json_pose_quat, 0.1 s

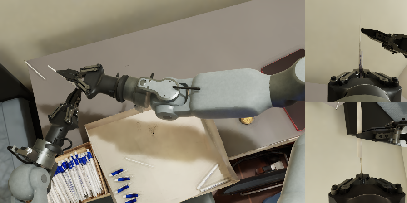R 551 102 305, 58 80 -15, -79 60 10, 1. L 520 73 221, 76 -65 -5, -54 -68 50, 9. Camera 152 -24 1248, 25 -8 -96, -32 -95 0
{"right": {"position": [0.551, 0.102, 0.305], "rotation": [0.564, -0.309, 0.694, 0.325], "gripper": 0.001}, "left": {"position": [0.520, 0.073, 0.221], "rotation": [0.398, 0.720, -0.065, 0.564], "gripper": 0.009}}

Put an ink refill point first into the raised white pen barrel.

{"right": {"position": [0.548, 0.097, 0.296], "rotation": [0.566, -0.307, 0.693, 0.324], "gripper": 0.000}, "left": {"position": [0.520, 0.073, 0.222], "rotation": [0.398, 0.721, -0.065, 0.564], "gripper": 0.000}}
